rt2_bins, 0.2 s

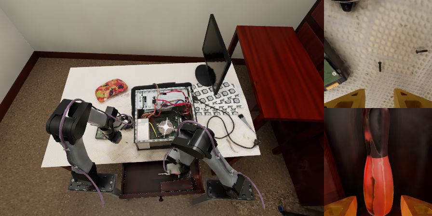R 104 -122 -45, -1 -1 -100, 100 10 -1, 38. L 248 274 55, 4 -3 -100, -46 -89 1, 23. Camera -110 -12 1003, 52 3 -85, 5 -100 0

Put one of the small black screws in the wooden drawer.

0 127 128 131 128 128 128 148 128 128 115 128 128 130 194
